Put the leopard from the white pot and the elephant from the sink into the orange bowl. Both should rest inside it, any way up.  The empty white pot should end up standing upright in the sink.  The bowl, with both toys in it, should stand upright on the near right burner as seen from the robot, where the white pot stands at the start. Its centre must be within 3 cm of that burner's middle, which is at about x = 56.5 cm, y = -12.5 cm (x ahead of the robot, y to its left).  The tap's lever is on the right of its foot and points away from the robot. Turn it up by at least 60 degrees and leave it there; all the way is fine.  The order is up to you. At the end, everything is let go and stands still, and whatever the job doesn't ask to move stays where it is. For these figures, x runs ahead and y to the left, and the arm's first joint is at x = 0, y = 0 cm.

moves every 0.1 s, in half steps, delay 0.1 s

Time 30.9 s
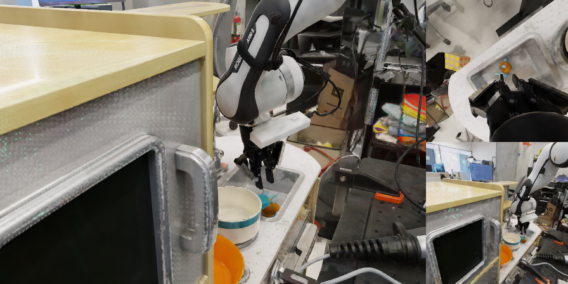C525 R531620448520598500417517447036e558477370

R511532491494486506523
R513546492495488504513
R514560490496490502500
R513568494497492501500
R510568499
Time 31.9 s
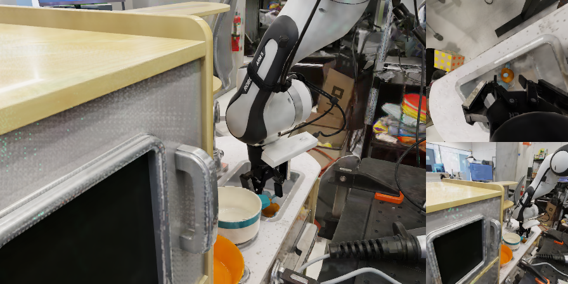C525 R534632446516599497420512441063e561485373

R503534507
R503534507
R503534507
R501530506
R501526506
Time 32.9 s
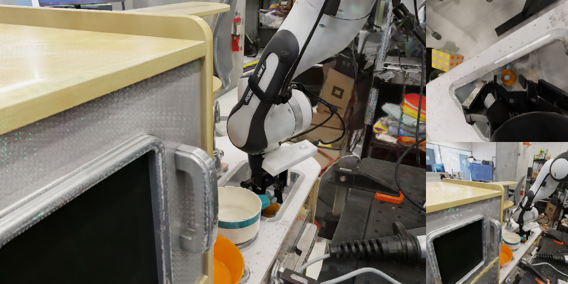C525 R534637447516599498420512441062e562491373

R501510503500498500460
R502506501500498500460
R500502500500500500460
R501502498500500500462
R501502498500500500462
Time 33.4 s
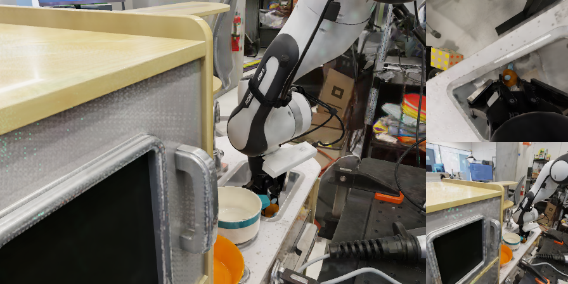C525 R534638447516599498421512440038e563492373

R501502498500500500462
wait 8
R498490499
R497480501
R497466501
R494452501
R496428502
R497408501
R501388496
R504376491
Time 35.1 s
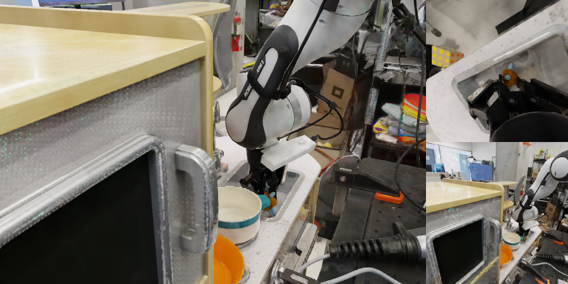C525 R533633449515599499421511440038e562488373

R508372484
R511372476496502495490
R514390471494502494490
R516408468494500494490
R518434469494500494490
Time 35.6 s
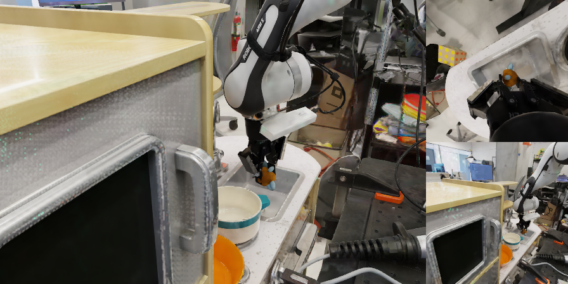C525 R531617451514599500421511440038e562475373

R519454472496500495490
R518466473497500493490
R515472477497500493490
R512472482499500494490
R511472483
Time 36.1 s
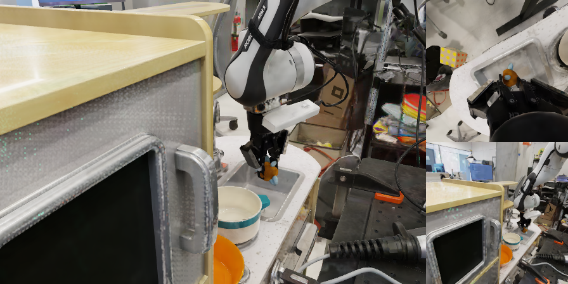C525 R532613450514599499421511440038e562470372

R509472487
R506478487
R506488492
R506498494
R504504498
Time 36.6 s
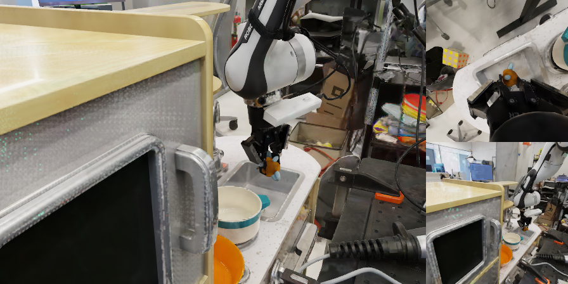C525 R533609448516599499421512440038e561466370

R503506502
R499506504
R497504505
R496504507
R496504507
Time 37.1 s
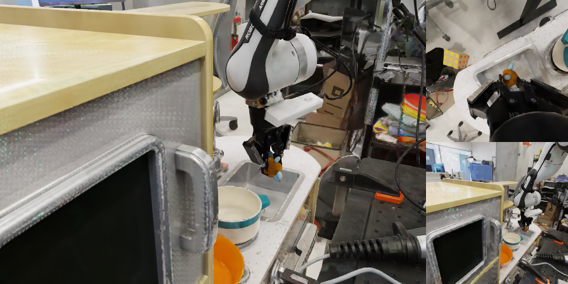C525 R534609447516599498421512440038e561465370

R496504507
R496504507
R496504507
R497504505
R498506503
R499506502
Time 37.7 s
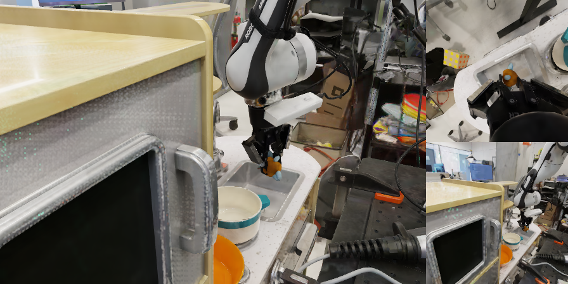C525 R534609448516599499421512440038e561465370

R499506502
R499504502
hold
hold
hold
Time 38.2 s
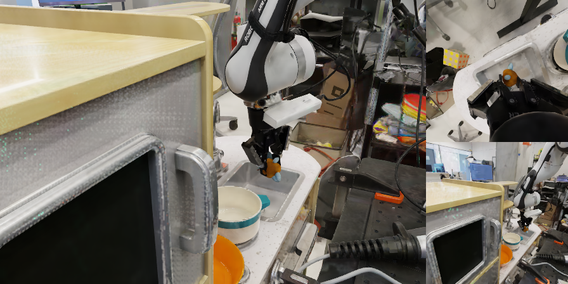C525 R533610448516599499421512440038e561466370

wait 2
R497488493497498501490
R494478487
R487454472495494504490
R479432455494492506490
R467412423492488509490
R459398391490482512490
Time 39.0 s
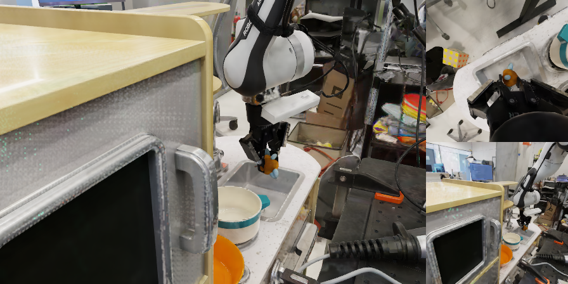C525 R531606447515599499421511440038e562463369

R460410375490480512490
R463426370490480512490
R468442374492480512490
R483462405493484510490
R484474408495484511490
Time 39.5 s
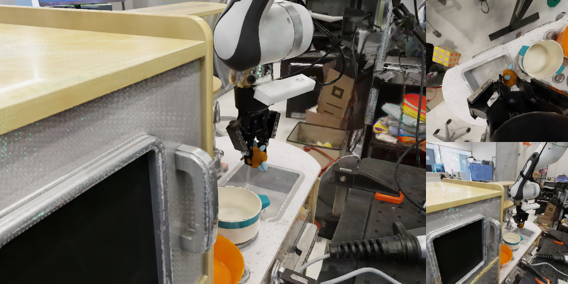C525 R522594431509599494426503433038e563449364

R481482409495484511490
R472486400494484513490
R477486415495486511490
R473484413497486512490
R473484410497486512490
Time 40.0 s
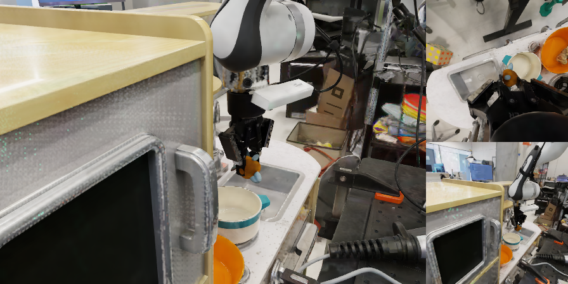C525 R516594417506599491431497428038e563444361

R468484400496486514490
R477484415495488511490
R476486412495486511490
R475488411494486513490
R470490401495484516490
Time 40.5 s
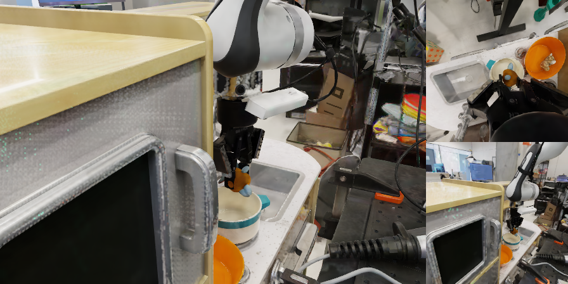C525 R510594404502599488435492424038e563441358

R479490419497488512490
R480494417496486514490
R480498415495484516490
R475504407493482517490
R483502424494486513490
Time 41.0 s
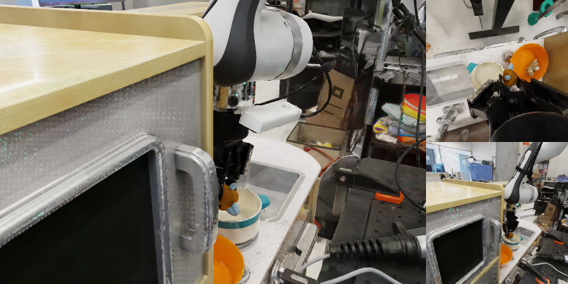C525 R503595391497599484442485420038e562441357

R485510425493484514490
R483518424492482516490
R480524425493482517490
R483546431495486516490
R486564438497488512490
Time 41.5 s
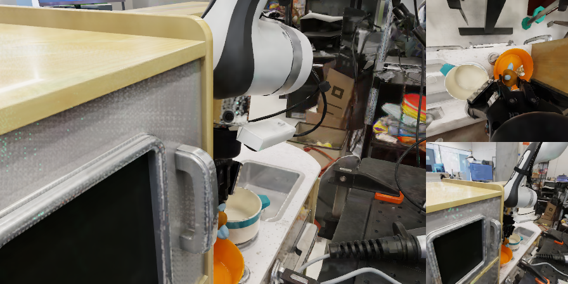C525 R498598378492597479451478416038e562442358

R493554457496492509490
R494562470497494508490
R492564483500496507490
R492558490500498507490
R493554493501498506490
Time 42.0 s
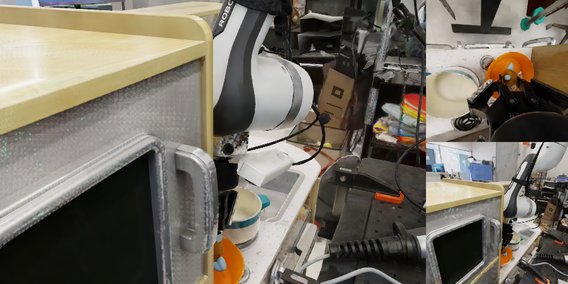C525 R497608371491597477454475415038e559450360

R493536493501496506490
R492520494501496506490
R493508496501496506514
R493502496501496506514
R496500495501496506514
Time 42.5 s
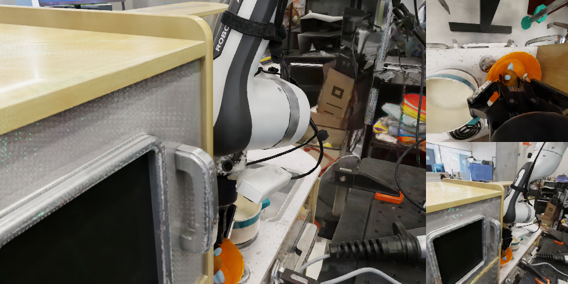C525 R496614371490597476454474415041e557455362

R498500492502496504508
R500500493
R503500492
R506500494
R506500494
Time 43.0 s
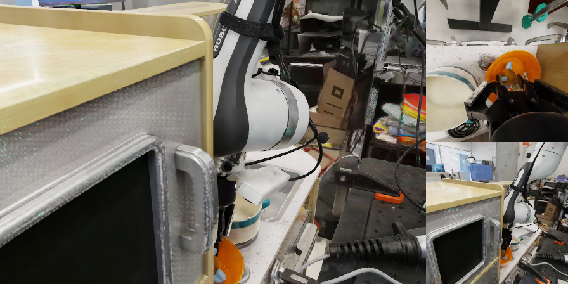C525 R495614371488597477456474414052e557455362

R505498496
R504498498
hold
R502484504
R503472507
